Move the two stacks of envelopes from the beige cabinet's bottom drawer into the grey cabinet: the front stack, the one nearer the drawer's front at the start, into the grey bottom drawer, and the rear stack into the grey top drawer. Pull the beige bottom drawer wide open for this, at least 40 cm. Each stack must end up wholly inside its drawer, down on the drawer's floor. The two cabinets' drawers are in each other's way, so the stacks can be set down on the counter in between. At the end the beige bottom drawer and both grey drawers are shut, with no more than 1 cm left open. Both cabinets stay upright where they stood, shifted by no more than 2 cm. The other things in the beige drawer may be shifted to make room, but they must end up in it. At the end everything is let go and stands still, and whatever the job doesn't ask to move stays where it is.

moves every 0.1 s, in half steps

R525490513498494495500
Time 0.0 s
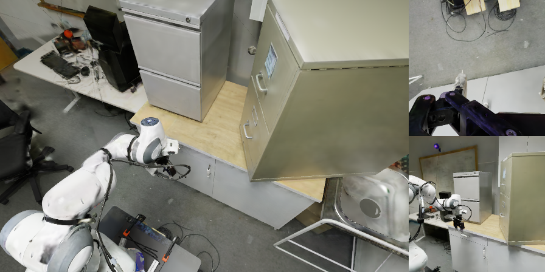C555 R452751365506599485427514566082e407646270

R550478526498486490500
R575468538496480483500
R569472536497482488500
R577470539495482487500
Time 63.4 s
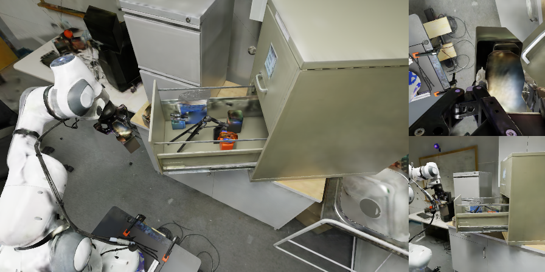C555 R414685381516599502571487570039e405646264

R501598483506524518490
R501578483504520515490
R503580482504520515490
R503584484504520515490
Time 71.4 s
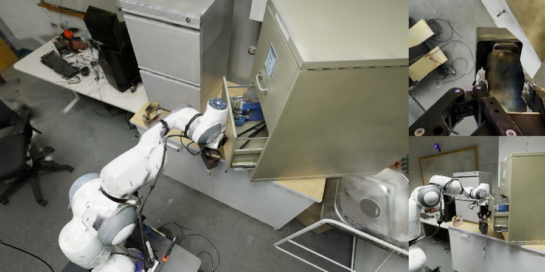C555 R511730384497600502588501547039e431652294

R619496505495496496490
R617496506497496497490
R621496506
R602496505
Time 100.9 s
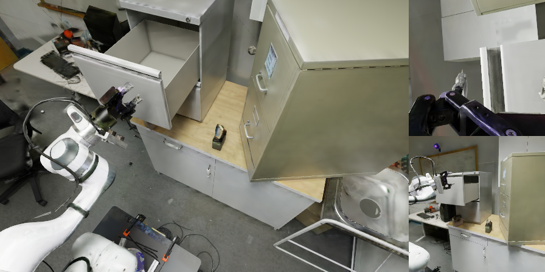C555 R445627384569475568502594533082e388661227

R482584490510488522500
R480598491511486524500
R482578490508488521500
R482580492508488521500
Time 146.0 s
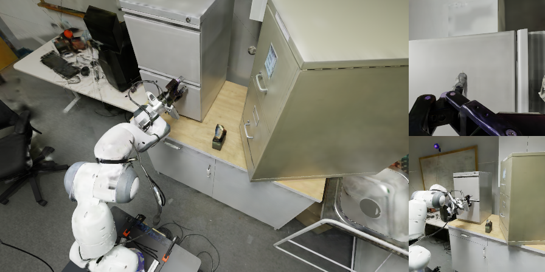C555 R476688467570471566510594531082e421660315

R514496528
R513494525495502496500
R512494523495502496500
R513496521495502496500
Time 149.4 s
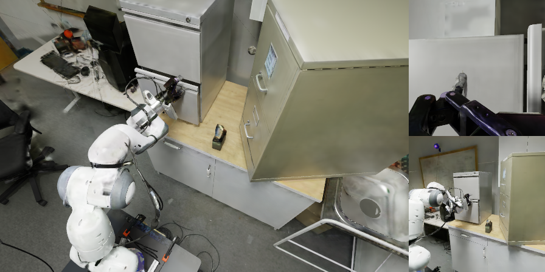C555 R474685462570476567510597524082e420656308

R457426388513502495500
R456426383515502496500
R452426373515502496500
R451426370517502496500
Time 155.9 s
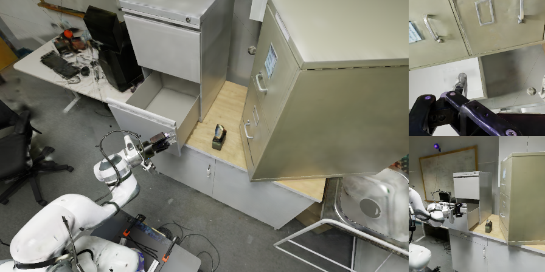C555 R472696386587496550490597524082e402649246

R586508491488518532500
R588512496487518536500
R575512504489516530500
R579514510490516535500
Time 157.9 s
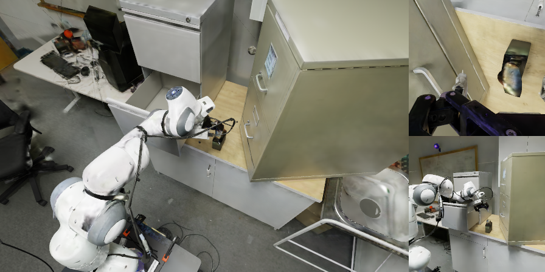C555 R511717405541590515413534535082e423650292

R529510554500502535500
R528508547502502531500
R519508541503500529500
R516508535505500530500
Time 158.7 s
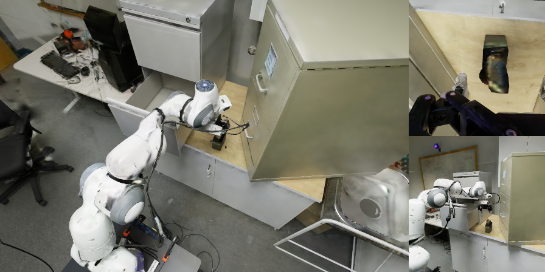C555 R514723414515597517408508539082e432658306

R505502519506496522500
R507502520506496522500
R508500517506496518500
R508496512504496510500
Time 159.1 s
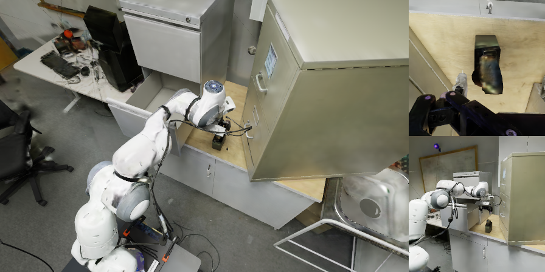C555 R514725416506598518408499539082e435660309

R507490509504496506500
R504488506502496505500
R505486504
R506486502
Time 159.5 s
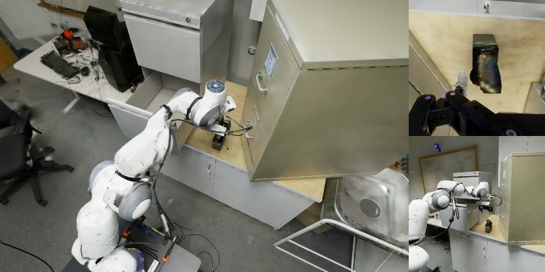C555 R514725417504598519408497538082e436661310

R508490501
R506494502
hold
hold
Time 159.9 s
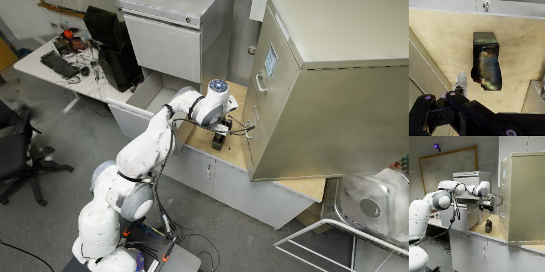C555 R515723417503598520407496538082e437662310

hold
hold
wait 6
R505526509
R511554520
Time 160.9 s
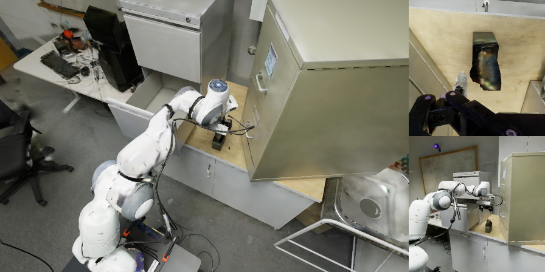C555 R515725417503598519407495537082e438663311

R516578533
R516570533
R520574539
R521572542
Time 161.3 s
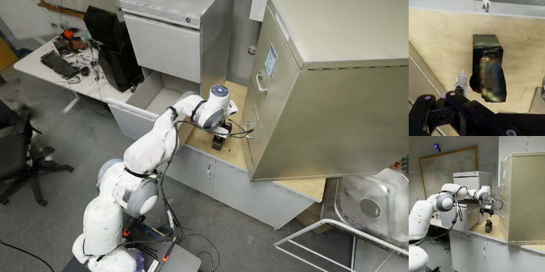C555 R516736420502598517408495538082e439666315

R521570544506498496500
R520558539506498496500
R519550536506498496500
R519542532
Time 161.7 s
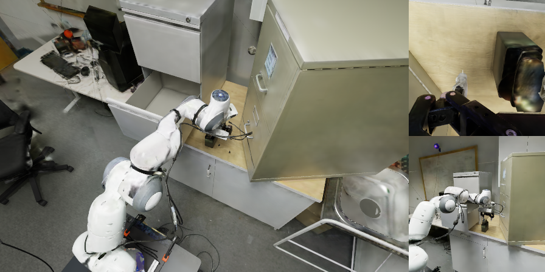C555 R517745424502598518407496537082e441670318

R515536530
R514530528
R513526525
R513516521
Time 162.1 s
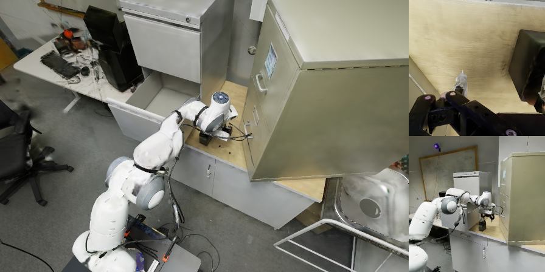C555 R518750426503598518407496537082e443672320

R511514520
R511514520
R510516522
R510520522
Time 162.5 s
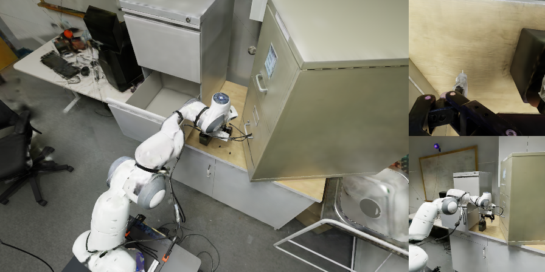C555 R519752427503598518407496537082e443673321

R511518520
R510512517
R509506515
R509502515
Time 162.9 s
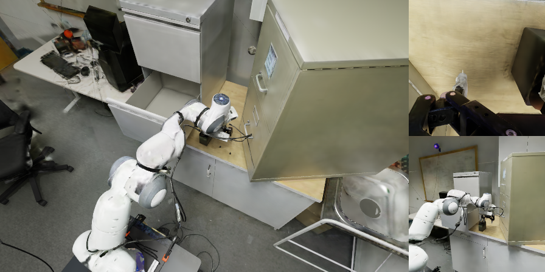C555 R519753428503598518407496537082e444675322

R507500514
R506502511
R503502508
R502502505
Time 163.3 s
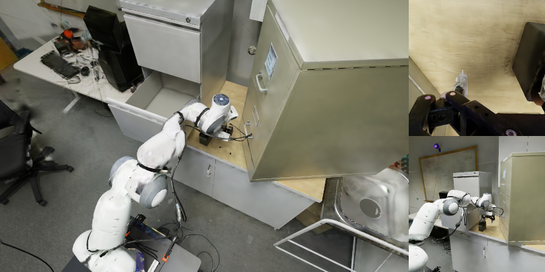C555 R520754429504598520407496537082e444675322

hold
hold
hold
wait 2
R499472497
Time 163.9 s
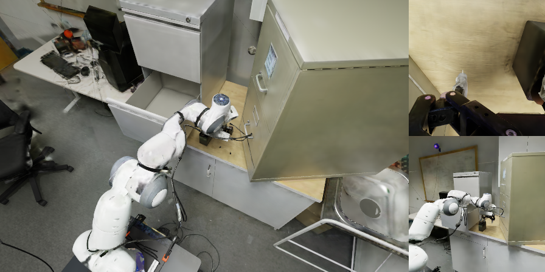C555 R520753430504598520407496537082e444675322

R499442497
R478434501496504505500
R454436502493508510500
R426458505492514514500
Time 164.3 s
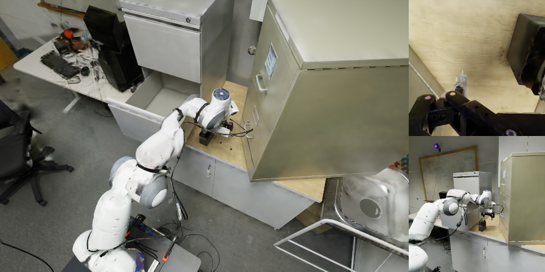C555 R518746432503598521407494537082e444675322

R407480510492518518500
R422492504492516514500
R419498502492518514500
R420500499490518513500
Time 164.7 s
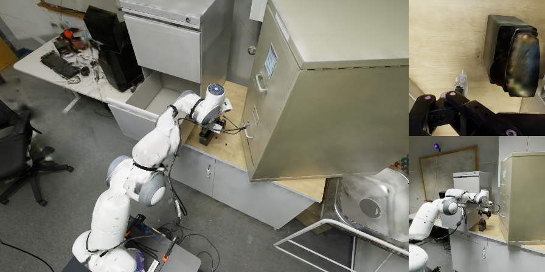C555 R508745436497598520410489542082e442675323

R426498495490518513500
R447512492492514509500
R469522491492510508500
R483530488493508506500
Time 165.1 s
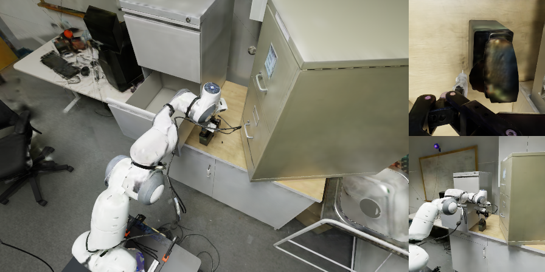C555 R502746438494598519412486545082e441675324

R489532489494508504500
R492530492495508502500
R494522493496508500500
R495518496496508500500
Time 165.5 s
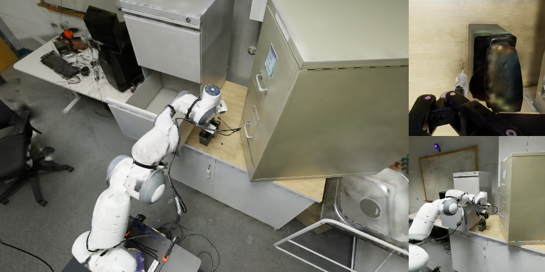C555 R501750438493598517412486546082e441676325

R496516498497506501500
R498518499498506499500
R497520501498506499500
R497518501498506499500
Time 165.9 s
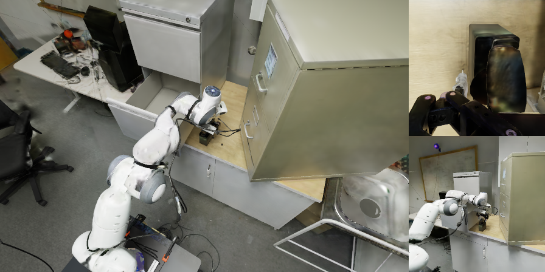C555 R502752438493598517412486546082e441677325

R496512500498506499500
R496506498498506499500
R494502498498506499500
R494500498498506499500
R494500498498506499500
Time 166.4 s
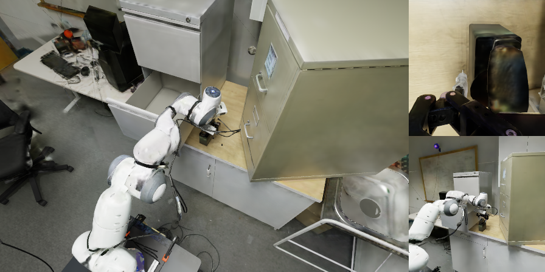C555 R502754438493598517413486546082e441677326

R494500498498506499500
R495502496
R497502497
R498502495
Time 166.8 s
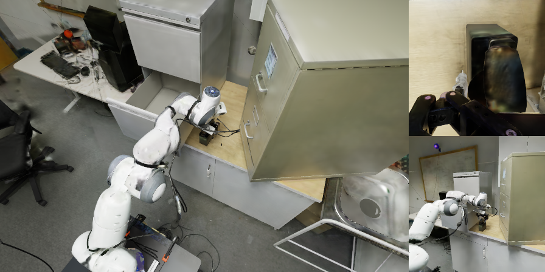C555 R501754439493598517414485548082e441677326

R501500494
R503498493
R503498493
R503498493
R503498493
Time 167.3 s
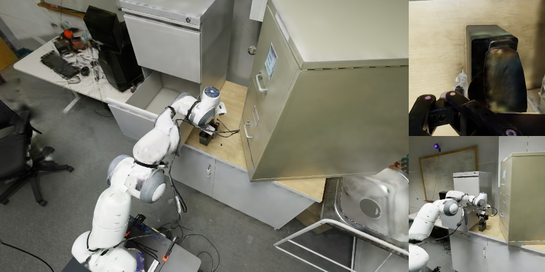C555 R501754438493598517414486549082e441677326

R502498494
R502498496
hold
hold
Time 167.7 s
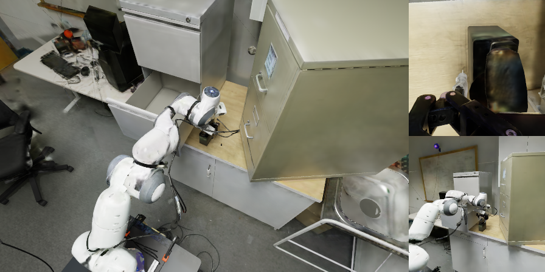C555 R501754438494598517414486549082e441677326

hold
hold
hold
R500500500500500500460
R500500500500500500460
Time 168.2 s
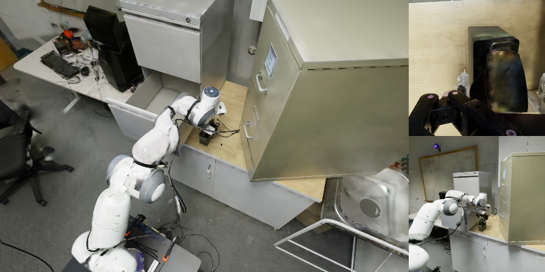C555 R501754438494598517414486549073e441677326

R500500500500500500460
R500500500500500500460
R497502503499500502460
R494506504499500502460
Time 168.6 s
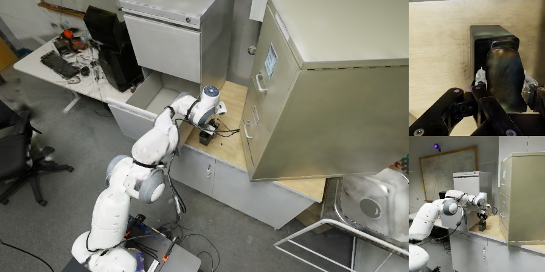C555 R502753437495598517414487549040e441676325

R495508502499500502460
R495508502499500502460
R495508502499500502460
R495508502
R495508502
R495508502
R495508502
R495500502
R496492500
R494470498
R493448495
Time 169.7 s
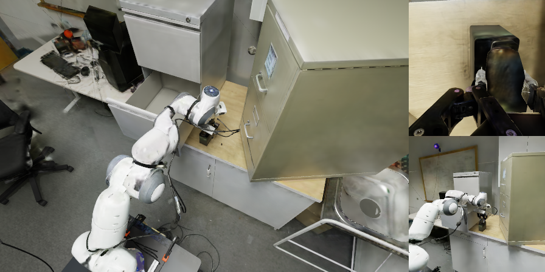C555 R501752437495598516414487548040e440676325

R496402485502498501490
R503358477504498495490
R508316471508498491490
R511342470508500491490
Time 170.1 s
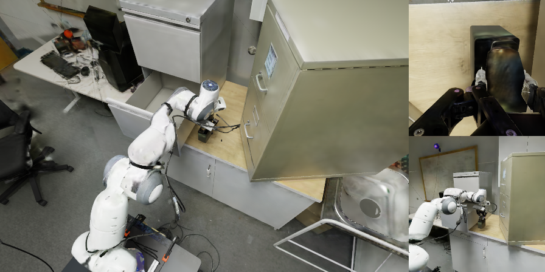C555 R500741436495598517413487547040e439673323

R510338465507500490490
R509338463507500490490
R508326460505498487490
R509358469505500489490
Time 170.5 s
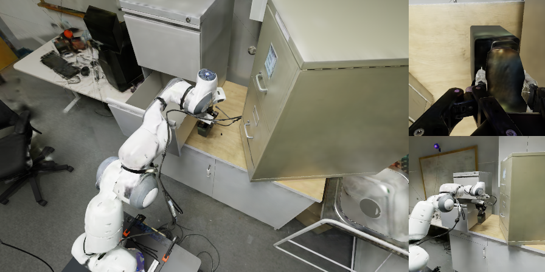C555 R499722433498598520412489546040e437668318

R502350470507500488490
R495344472507498488490
R479328474508498486490
R483358478507498488490
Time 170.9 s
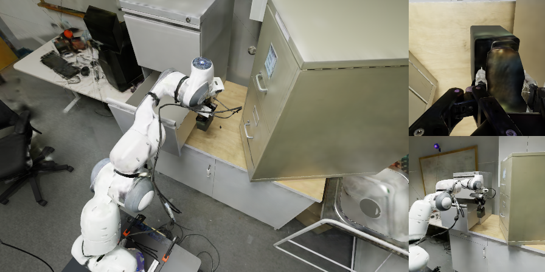C555 R497705430502597523411491545040e435664315

R474352480507498488490
R453358487507498488490
R433354495507498488490
R418374504507498488490
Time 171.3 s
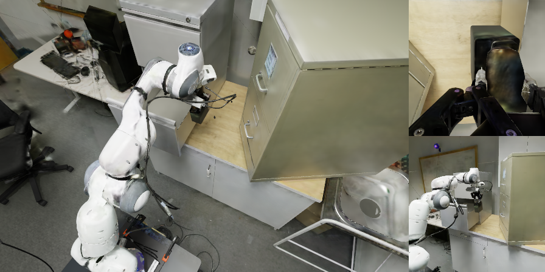C555 R488689430505597525410493543040e432662313

R414398509507498490490
R417420510506498492490
R448440504505498493490
R450454505
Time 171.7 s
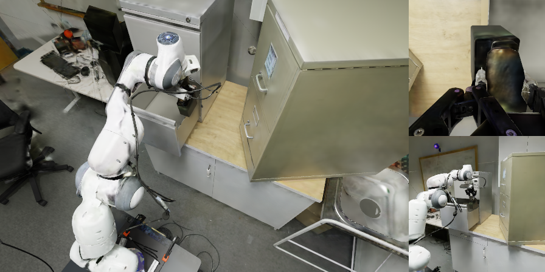C555 R474683434506596527409494541040e427660313

R449462508503500497490
R435468514
R449468508
R449482513502498496490
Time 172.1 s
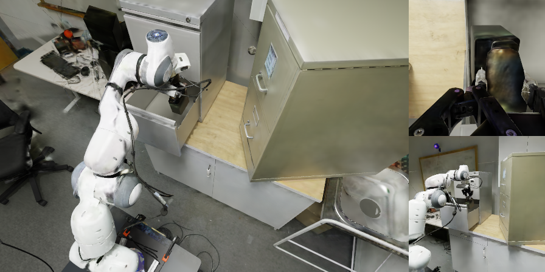C555 R464683438505596526409493540040e425660314

R450492516501498498490
R445502522
R462496518
R463502526502500496490
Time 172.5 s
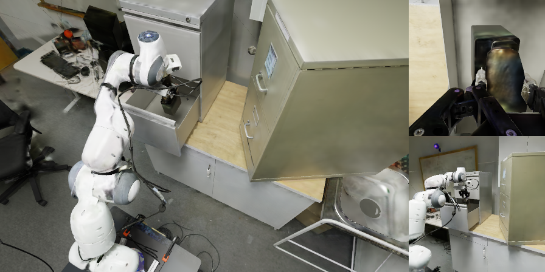C555 R454688441503597523408493539040e422661316

R463508530503500497490
R458516537503500499490
R471506531
R472510534505500498490
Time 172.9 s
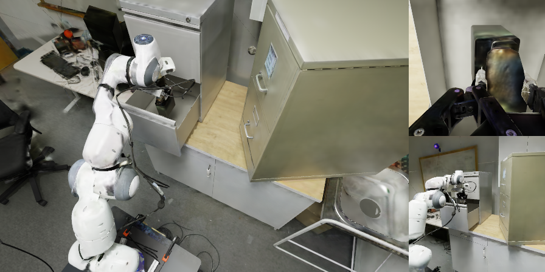C555 R445695445501598521408492539040e421663319

R474514537505500498490
R468522539503500499490
R478512532
R476516535504500500490
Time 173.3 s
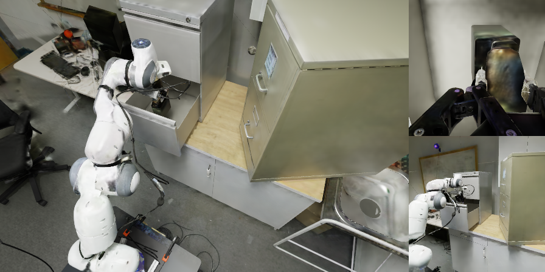C555 R438704449499598518408492538040e420665322

R475518539504500500490
R469524541
R478510536506502501490
R477514538504502500490
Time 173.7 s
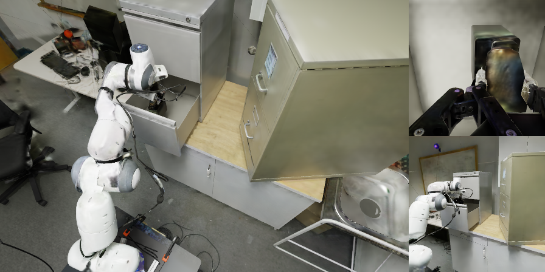C555 R432713453497599516408491538040e418669326

R480520537504500500490
R475526544504500500490
R484512539506500501490
R483518540506500501490
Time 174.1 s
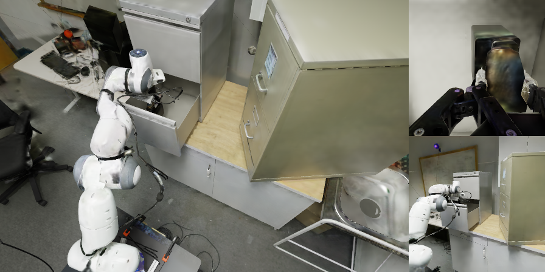C555 R426723456495599513408491538040e417672329

R487520540506502501490
R487520540506502501490
R493506536508502501490
R497500532509500499490
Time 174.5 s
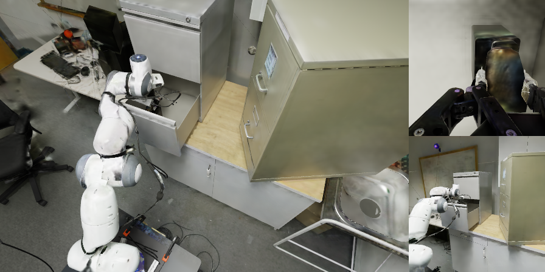C555 R422732459494599511408490538040e417675332

R501494529509500499490
R502490525509500499490
R503488523509502499490
R507480520509502499490
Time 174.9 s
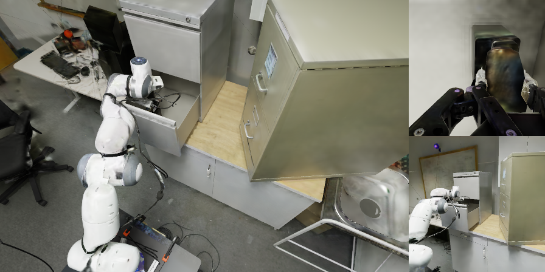C555 R421736461494599511408490537040e416677334

R508478517509502499490
R511478515509502499490
R511484515507502499490
R509490515507500499490
R509496515507500499490
R509496515507500499490
R509496515507500499490
R509496515507500499490
